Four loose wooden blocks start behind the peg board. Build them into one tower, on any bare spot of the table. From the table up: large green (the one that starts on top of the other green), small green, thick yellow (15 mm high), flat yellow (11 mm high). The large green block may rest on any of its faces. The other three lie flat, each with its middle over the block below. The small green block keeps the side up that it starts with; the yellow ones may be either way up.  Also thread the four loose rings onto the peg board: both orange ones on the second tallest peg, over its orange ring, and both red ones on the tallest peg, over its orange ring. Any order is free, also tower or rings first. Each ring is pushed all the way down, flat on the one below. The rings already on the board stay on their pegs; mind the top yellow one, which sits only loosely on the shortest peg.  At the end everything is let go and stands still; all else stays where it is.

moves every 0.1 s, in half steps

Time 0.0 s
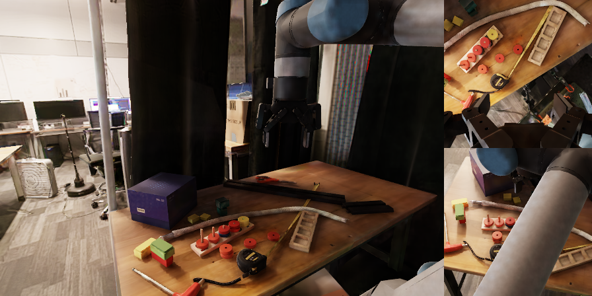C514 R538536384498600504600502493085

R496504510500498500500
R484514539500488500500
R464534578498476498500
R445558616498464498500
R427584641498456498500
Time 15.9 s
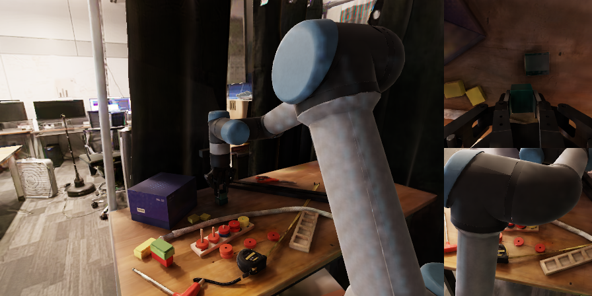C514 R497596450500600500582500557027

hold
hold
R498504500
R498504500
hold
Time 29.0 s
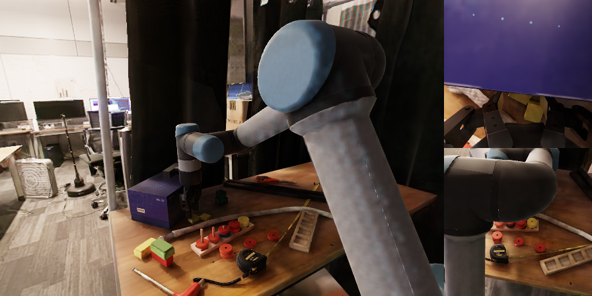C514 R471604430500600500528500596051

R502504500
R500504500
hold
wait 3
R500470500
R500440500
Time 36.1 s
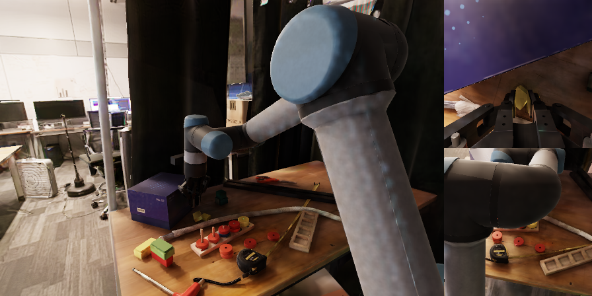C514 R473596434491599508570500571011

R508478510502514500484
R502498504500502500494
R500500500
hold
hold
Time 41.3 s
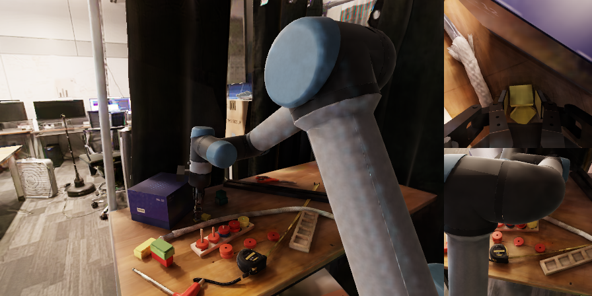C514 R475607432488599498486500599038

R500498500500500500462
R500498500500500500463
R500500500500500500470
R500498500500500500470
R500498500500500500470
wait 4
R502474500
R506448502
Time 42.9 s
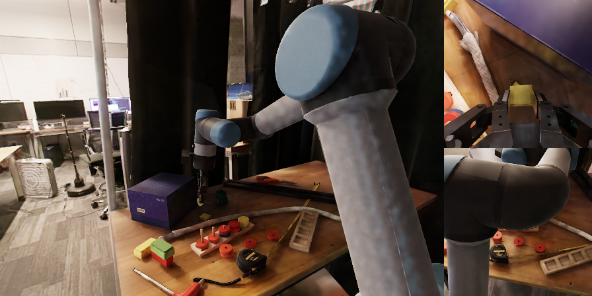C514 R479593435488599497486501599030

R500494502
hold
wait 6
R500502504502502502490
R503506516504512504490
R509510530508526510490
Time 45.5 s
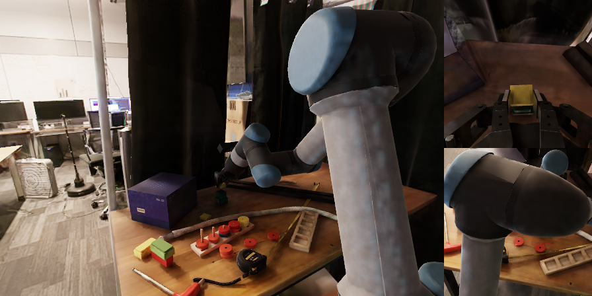C514 R497591461459577548580505560029

hold
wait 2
R500514498
R500524500
R500526500
R500520500
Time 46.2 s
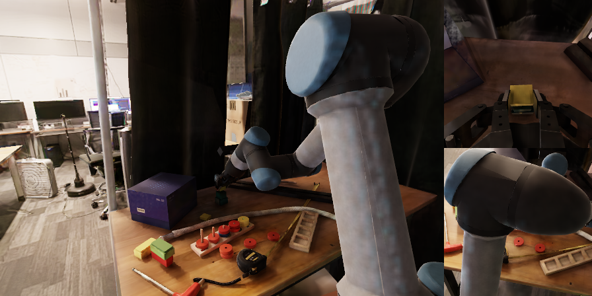C514 R497594461459577548580506560029

R500514498
R500512500
R500508500500500498516
R500506500500500498516
R500504500500500500516
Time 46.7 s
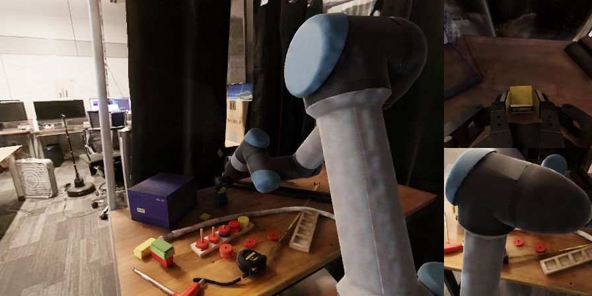C514 R497595461459577548580505560040

R498504500498500500511
hold
hold
hold
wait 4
R500482500
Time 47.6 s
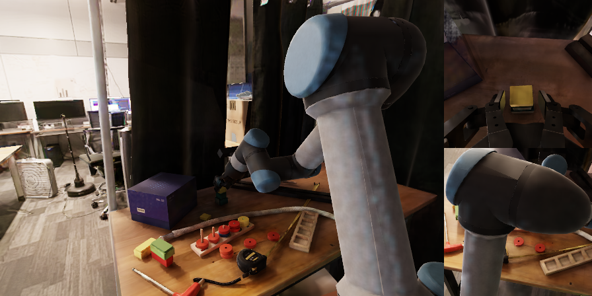C514 R497595461459578548580505560046

R500464500
R500436500492492490500
R500420500483484477500
R500420498477478469500
R500434498477476469500
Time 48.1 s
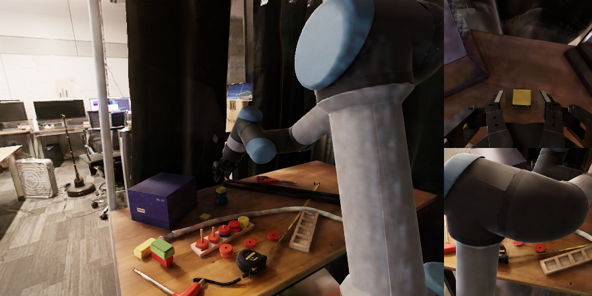C514 R497584461465586537576503565046

R500460500487484481500
R500478500496494492500
R500494500
R500496500
R500496500
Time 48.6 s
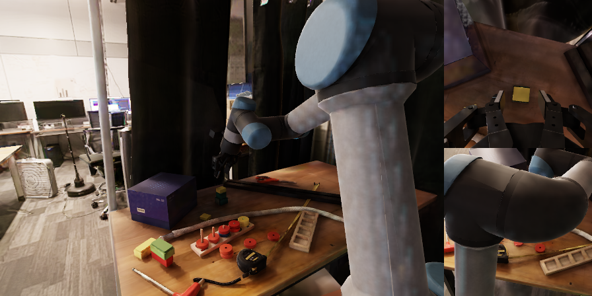C514 R497579461471591530572500570046

R500496500
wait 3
R489516485494496496500
R460560448483486481500
R430610401470474465500
R418638366462464452500
R432626365464464452500
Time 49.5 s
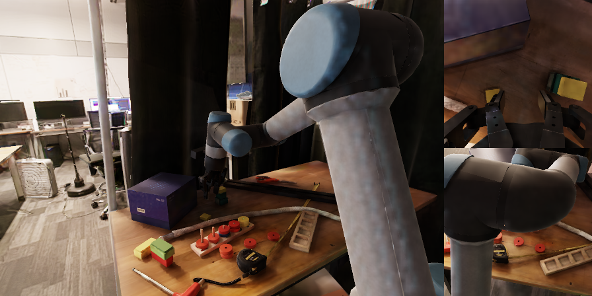C514 R486598443489599509559500581046

R456586402474472465500
R480540453489488483500
R494512490496496496500
hold
hold
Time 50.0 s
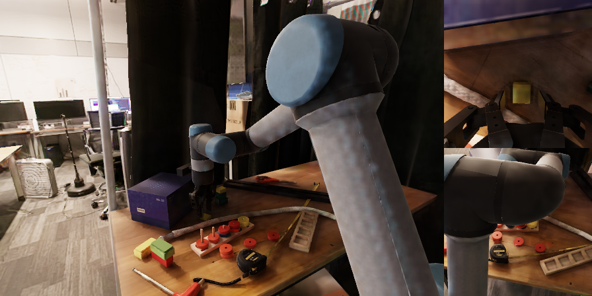C514 R482605433500600500551500586046

hold
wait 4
R502504500500500500492
R502508498500500500492
R502516498500500500493
R502522498
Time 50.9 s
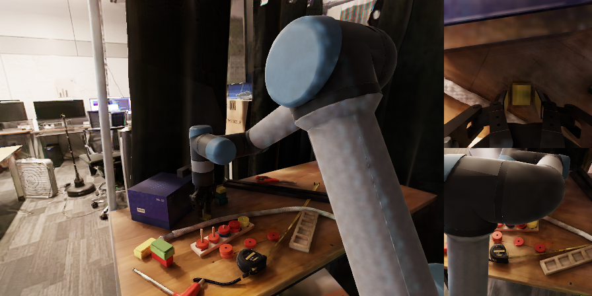C514 R482607433500600500551500586038

R502520498
R502514498
R502508498
R502506498
R502504498
R502504498
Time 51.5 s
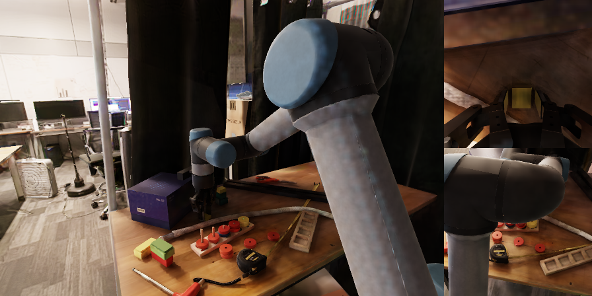C514 R482609433500600500551500586038

hold
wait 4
R500500500500500500494
R500498500500500500494
R500498500500500500462
R500498500500500500467
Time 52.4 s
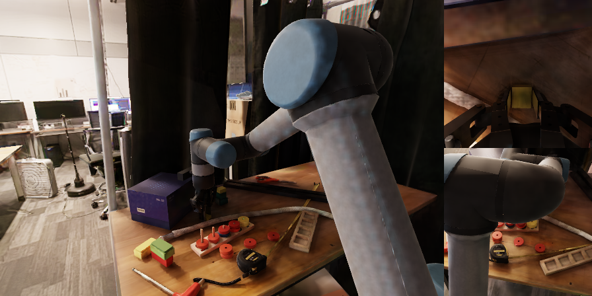C514 R482609433500600500551500586031

R500498500500500500469
R500494500500500500476
R500494500500500500476
R500494500500500500476
R498494502
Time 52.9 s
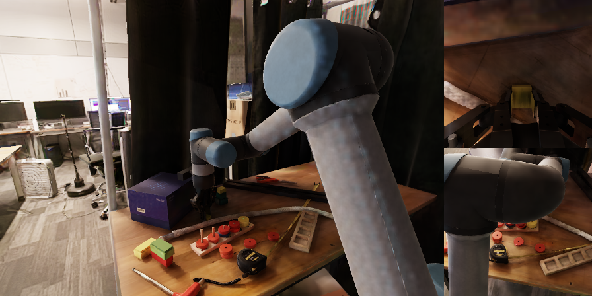C514 R482609433500600499551500586024

R498494502
R498494502
R498496502
R500474504
R504452508
R513424529502518500490
R522414549502534500490
R525426555502546500490
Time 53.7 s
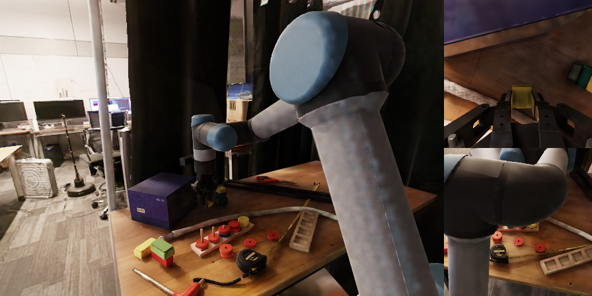C514 R484596439500600500562500578024

R524444551500546500490
R515472529500530500490
R505486514500514500490
hold
hold
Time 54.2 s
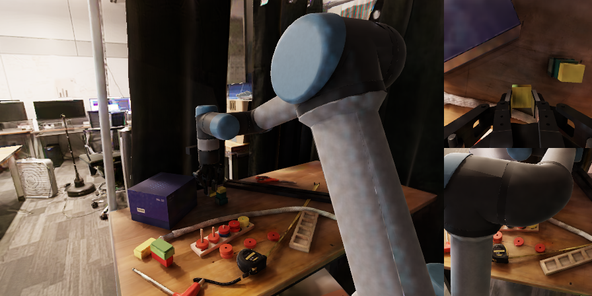C514 R487591444500600500574500567024

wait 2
R518498539500504500490
R553494611500510500490
R570494639500512500490
R548498592500508500490
R517504527
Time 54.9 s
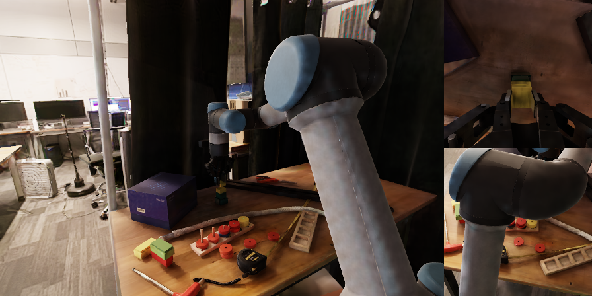C514 R496589462500600500578500562024

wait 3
R500508500
R500514500
R500516500
R500514498
R500510498
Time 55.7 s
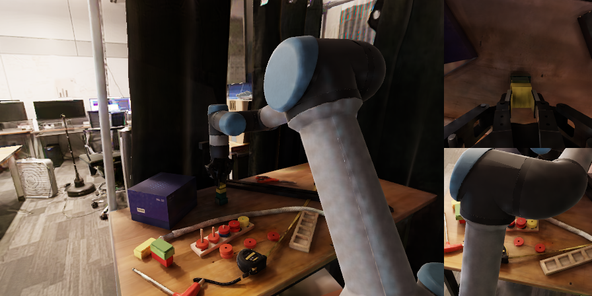C514 R496591463500600500578500562024

R500508498
R500506498500500500516
R500504498500500500516
R500502498500500500516
R500500500500500500510
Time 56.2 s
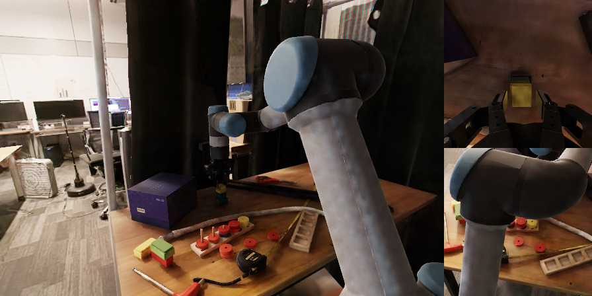C514 R496592462500600500578500562040

hold
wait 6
R500482498
R500464496
R505434486500516500508
R507418478500530500508
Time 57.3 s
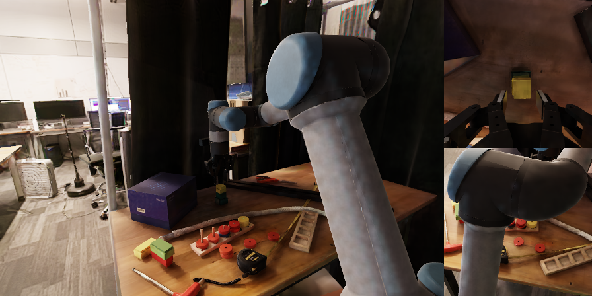C514 R497586461500600500581500558044

R512402459500542500508
R517400445500540500500
R519408435502540500500
R521424433502540500500
R517446443502542500500
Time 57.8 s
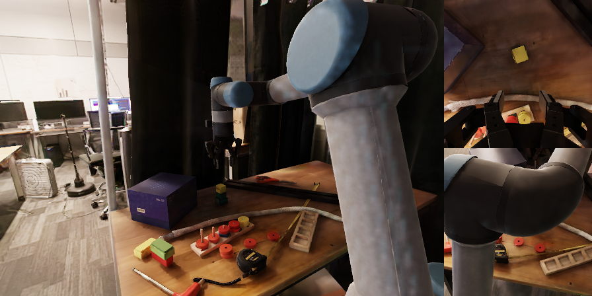C514 R501567448500600500596500529048

R514458453500542500500
R507476474500526500500
R503488486500510500500
R500496496
R500496496
R500496498
R500496498
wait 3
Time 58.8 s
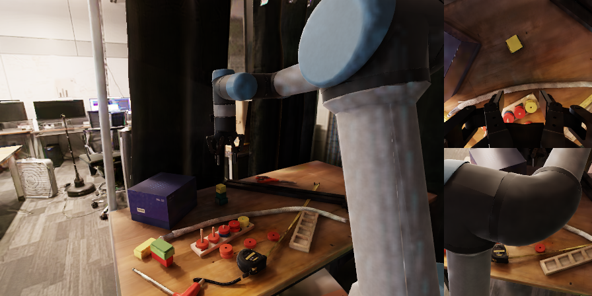C514 R502563444500600500599500514048

hold
R500506494
R505522480
R510546460
R517568439
R522586419
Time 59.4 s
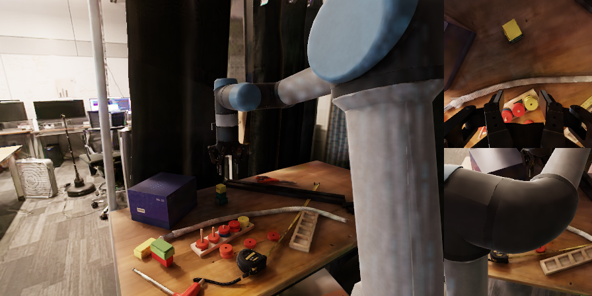C514 R504572436500600500599500515048

R529596401
R533604389
R537606382
R540602380
R541594384
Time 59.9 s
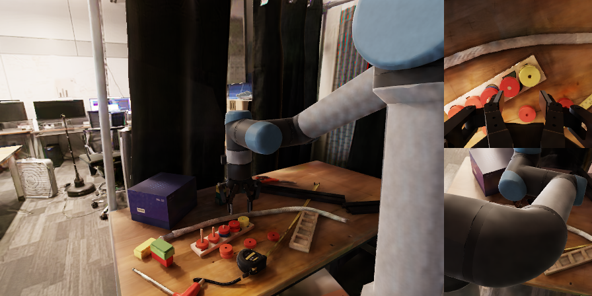C514 R513595410500600500599500515048

R537580398
R530560419
R518536449
R509516478
R500504496
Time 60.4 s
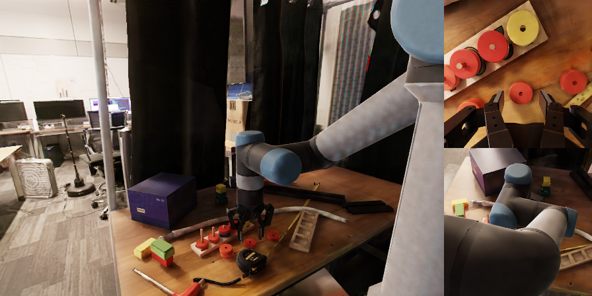C514 R518606396500600500599500515048

hold
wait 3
R500512502
R500522500
R500524500
R500516500
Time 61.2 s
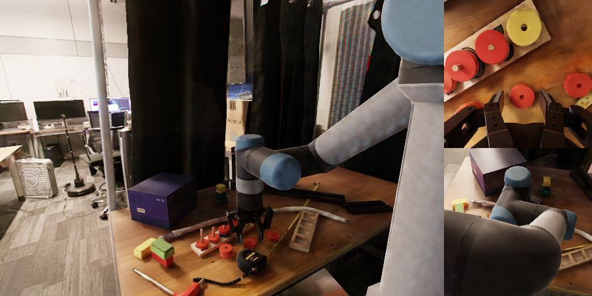C514 R517608396500600500599500515048

R500508500
R502506498
R502504498
R502504498
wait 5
R500498500500500500493
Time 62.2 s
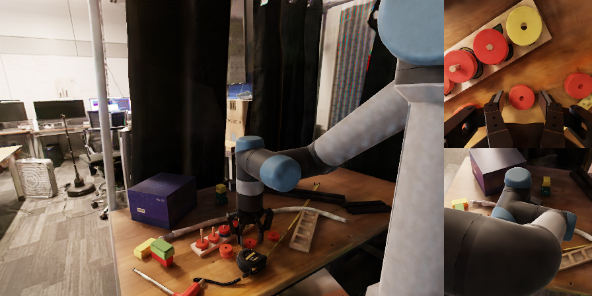C514 R518609396500600500599500515048

R500498500500500500493
R500498500500500500460
R500496500500500500460
R500496500500500500460
R500492498500500500467
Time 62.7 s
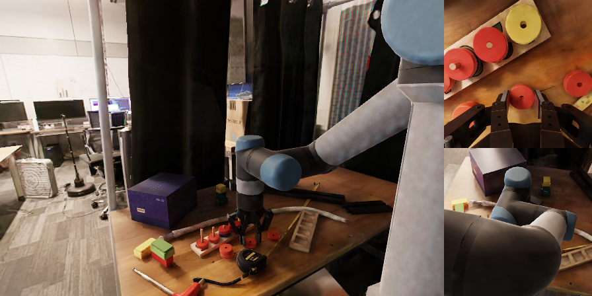C514 R518609395500600500599500515033

R498496502500500500467
R498494500500500500467
R498496502
R498496502
R498496502
hold
R494482498
R490466496
